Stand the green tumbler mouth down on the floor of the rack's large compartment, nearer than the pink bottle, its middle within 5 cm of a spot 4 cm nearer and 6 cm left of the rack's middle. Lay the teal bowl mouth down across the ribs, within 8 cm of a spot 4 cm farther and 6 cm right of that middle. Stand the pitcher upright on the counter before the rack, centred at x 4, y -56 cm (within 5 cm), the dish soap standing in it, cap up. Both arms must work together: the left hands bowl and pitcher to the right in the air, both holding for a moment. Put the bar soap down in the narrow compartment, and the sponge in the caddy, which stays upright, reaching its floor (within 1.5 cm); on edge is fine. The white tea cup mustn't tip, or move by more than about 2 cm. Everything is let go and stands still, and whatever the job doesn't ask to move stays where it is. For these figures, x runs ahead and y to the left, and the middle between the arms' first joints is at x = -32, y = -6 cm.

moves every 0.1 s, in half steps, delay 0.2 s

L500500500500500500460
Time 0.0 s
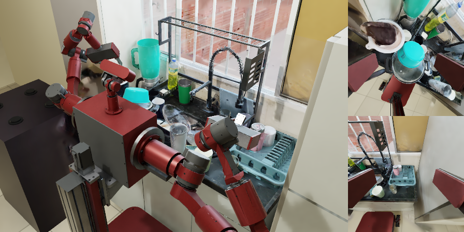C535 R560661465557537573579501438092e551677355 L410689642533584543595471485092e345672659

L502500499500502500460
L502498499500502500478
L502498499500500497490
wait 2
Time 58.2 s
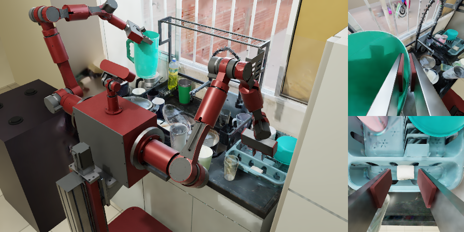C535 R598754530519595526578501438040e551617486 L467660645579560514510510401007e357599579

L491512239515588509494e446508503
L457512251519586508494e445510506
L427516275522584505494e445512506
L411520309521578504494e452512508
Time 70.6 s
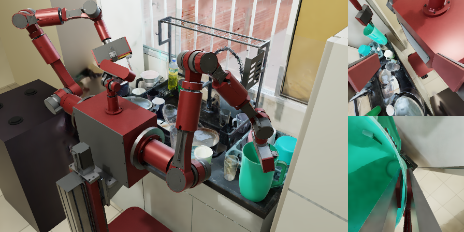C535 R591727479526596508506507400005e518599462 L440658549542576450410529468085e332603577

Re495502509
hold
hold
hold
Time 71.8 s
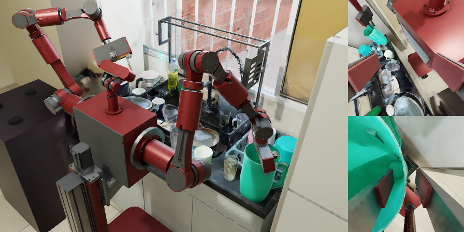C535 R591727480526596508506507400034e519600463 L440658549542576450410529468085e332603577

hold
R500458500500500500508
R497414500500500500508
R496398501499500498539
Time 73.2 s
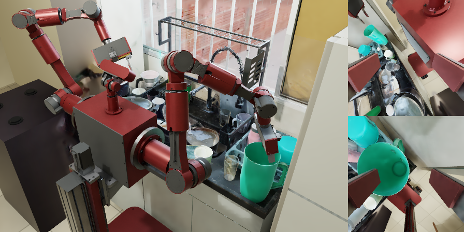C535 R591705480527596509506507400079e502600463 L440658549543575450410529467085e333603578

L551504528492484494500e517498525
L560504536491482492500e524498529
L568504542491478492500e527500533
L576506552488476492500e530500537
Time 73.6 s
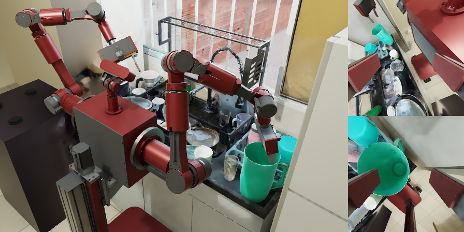C535 R591705480527596509506507400079e502600463 L451658555552570451416532457085e336603582

L582510559487474490500e534502542
L586514567486468489500e534504545
L587518578486466489500e536506548
L586520587486466489500e540508550
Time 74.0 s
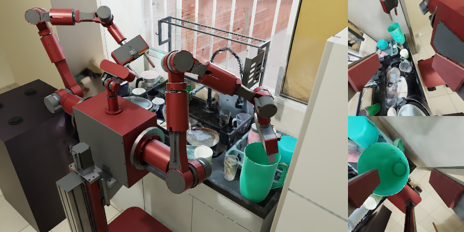C535 R591705480527596509506507400079e502600463 L469660568567561457430533437085e343604591

L586524595486462489500e543512553
L582532604486460489500e544516557
L576538609486460489500e545520559
L570544614486458489500e548524559
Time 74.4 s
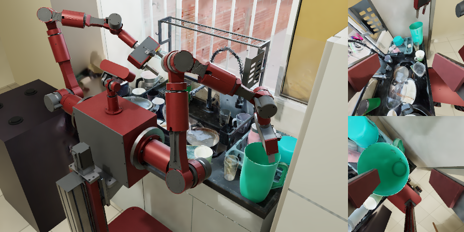C535 R591705480527596509506507400079e502600463 L487665588582551472453530417085e352606602

L562550620486458489500e547526557
L550554622488458489500e547530557
L539558623490456490500e544534557
L527560622490456490500e544536554
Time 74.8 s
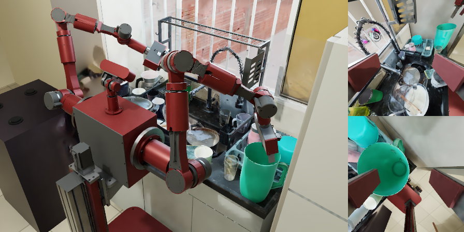C535 R591705480527596509506507400079e502600463 L501674614591541496485524404085e362612614

L516566621491458489500e543542555
L504570616491458492500e540544552
L496568609495458491500e540546550
L485572605494460492500e539548548
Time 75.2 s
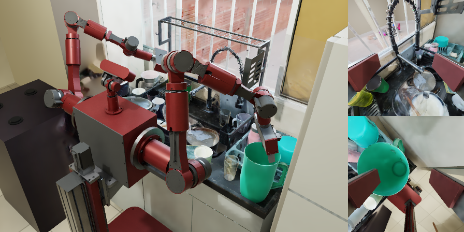C535 R591705480527596509506507400079e502600463 L505689643590534526522516404085e372621626

L476568597498462494500e535548543
L470568589498462494500e534550542
L464566579499464493500e532550539
L457562571501468494500e528548534
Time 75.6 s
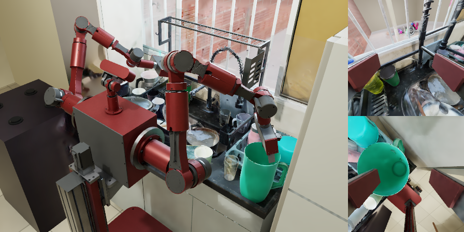C535 R591705480527596509506507400079e502600463 L500701662582530548546513412085e379630634

L455558562501470494500e524546529
L456550554502472496500e523544528
L456546544503476497500e519540523
L458540537502478496500e516538520
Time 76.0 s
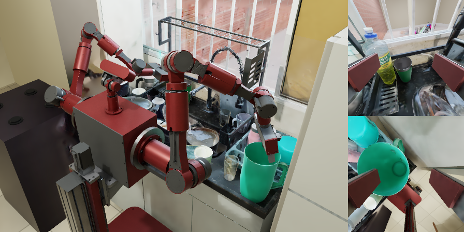C535 R591705480527596509506507400079e502600463 L491713676570526566565512425085e384639641

L463532530503482497500e514532517
L468526524503484497500e511528514
L473520517503488497500e509524511
L480516511502492499500e505516509
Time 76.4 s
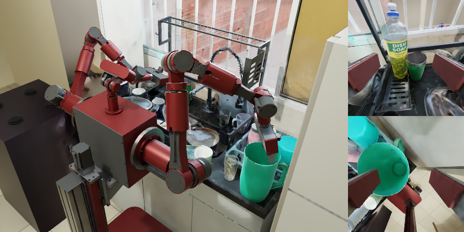C535 R591705480527596509506507400079e502600463 L483720682561523576576512436085e387646645

L489508506e503508503
L494502502e501502502
hold
hold
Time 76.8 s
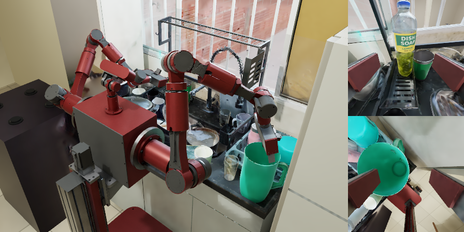C535 R591705480527596509506507400079e502600463 L481722684558523578578512438085e388648646

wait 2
L509504511e506504501
L530512537e515516503
L549520566e523528507
L555526579e528534508
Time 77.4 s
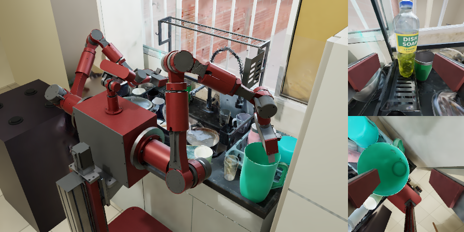C535 R591705480527596509506507400079e502600463 L484723690558522579579511439085e390651647

L547522570e526532507
L528514544e517522505
L511508517e507510502
L503504503
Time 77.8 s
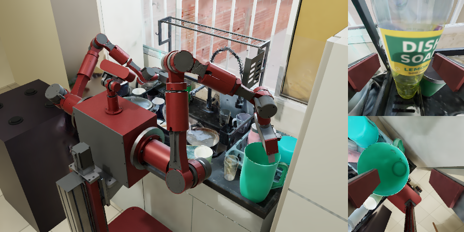C535 R591705480527596509506507400079e502600463 L493726702558522579579510439085e394655648

hold
hold
hold
L500500500500500500461
L500500500500500500461
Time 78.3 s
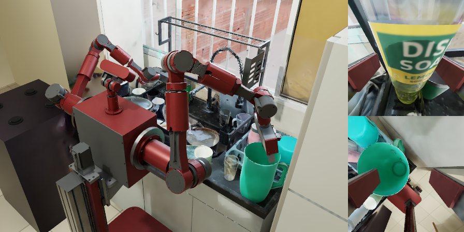C535 R591705480527596509506507400079e502600463 L493727702558522579579510439085e394656648

L500500500500500500485
L500500500500498500487
L500500500500500500487
L500500500500500500487
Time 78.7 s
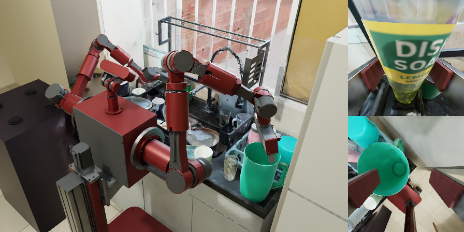C535 R591705480527596509506507400079e502600463 L493727702558522578579511439060e394656648

L500484500
L500470500
L496438495
L494412492
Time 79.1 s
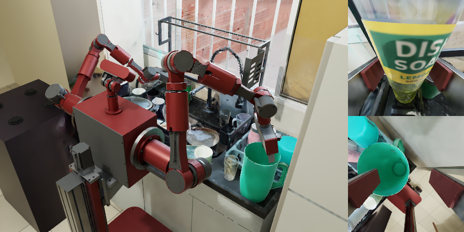C535 R591705480527596509506507400079e502600463 L493724702558523578578511439060e392651646

L475410469
L456424446
L449428438
L448434436
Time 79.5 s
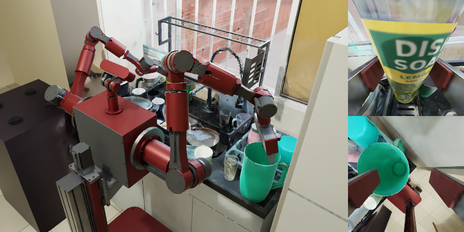C535 R591705480527596509506507400079e502600463 L488709695558524578578511439060e386641642

L471460464e464474488
L492486494e486498501
L500500500
hold
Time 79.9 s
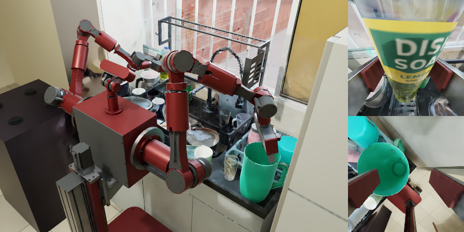C535 R591705480527596509506507400079e502600463 L481701687558523578578511439060e379633638

hold
hold
L523478471501508502490e503484485
L578428387507532502490e512450449
L627380280517558505490e521414400
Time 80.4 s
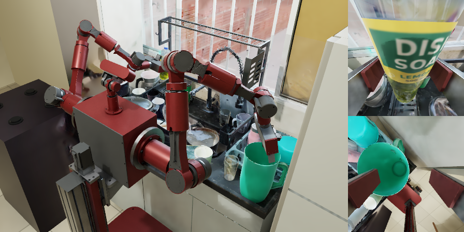C535 R591705480527596509506507400079e502600463 L483699685559523578577511438060e380630633

L639368180529576513490e525392350
L574430297519546510490e516436402
L547458273523550515490e509442387
L536482168537572526490e509428330
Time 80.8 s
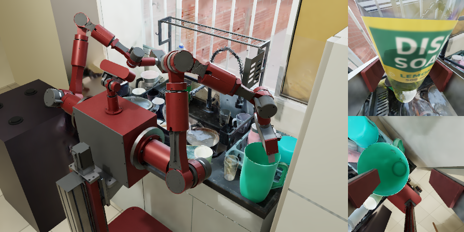C535 R591705480527596509506507400079e502600463 L506677636585519549544526414060e383615612

L515496281526546520490e506456384
L489528331525536521490e502472398
L476554297529544526490e501474375
L474552354524532519490e501484403
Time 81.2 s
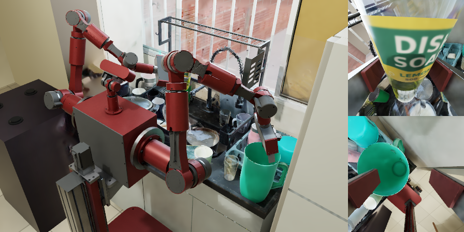C535 R591705480527596509506507400079e502600463 L510677585595527518503548412060e384606589

L487522449509512508490e500496462
L498502491
hold
hold
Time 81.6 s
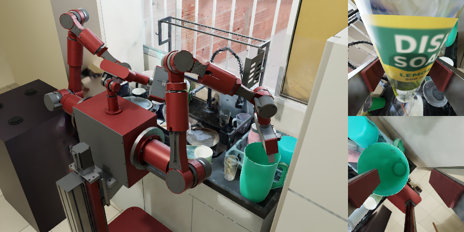C535 R591705480527596509506507400079e502600463 L507685566593535507485556418060e384603576

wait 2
R496494514503500500500e496500498
R483478552511500501500e483500488
R463456600523502502500e466500474
R436434640534502503500e450502461
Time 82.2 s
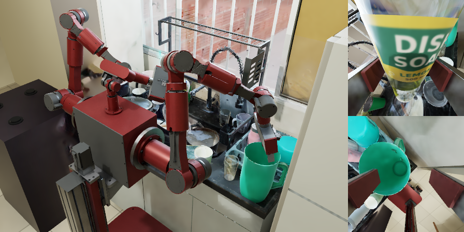C535 R589704485526596512505511401079e499600461 L507684566593535507485556418060e384603576

R404412664539498507500e438506453
R369398669540496511500e433510449
R340390659538494515500e427516449
R312392640534490519500e428522450
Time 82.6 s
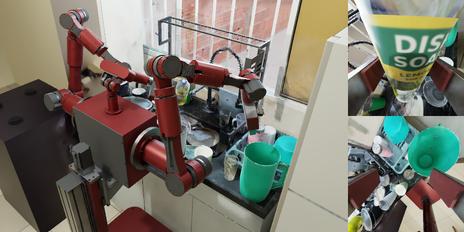C535 R569686518521590538503538408079e488601453 L507684566593535507485556418060e384603576

R301402611528490521500e431524453
R304418583521488519500e437526458
R327436556514490517500e447526466
R364458533509492514500e460520476
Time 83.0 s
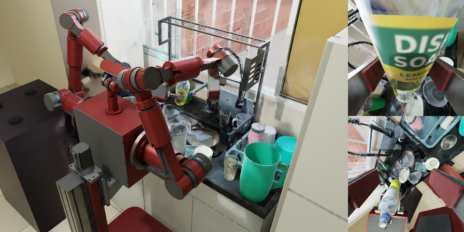C535 R527665544504582558501558418079e474605443 L507684566593535507485556418060e384603576

R415478516505494506500e475514485
R470492504e491506495
R496498501
hold
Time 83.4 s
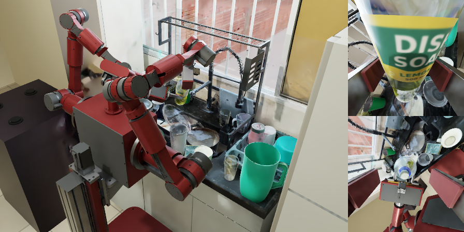C535 R508659548496579561501561421079e468609439 L507684566593535507485556418060e384603576

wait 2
R497528525e505498522
R495582566498498501500e511496558
R496594568e512496562
R500552531e507500533
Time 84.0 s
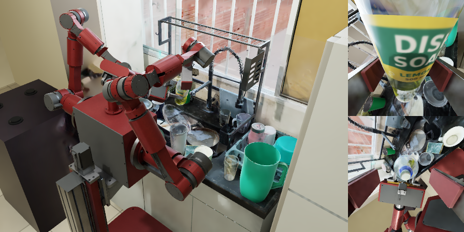C535 R507666555495579561501561421079e468609442 L507684566593535507485556418060e384603576

R499510506
hold
hold
hold
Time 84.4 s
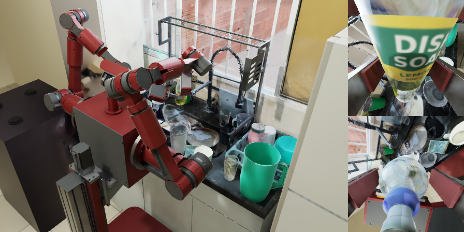C535 R507673559495580560501560420079e469608448 L507684566593535507485556418060e384603576

hold
R500500500500502500467
R500500500500502500467
R500500500500500500487
R500500500500500500487
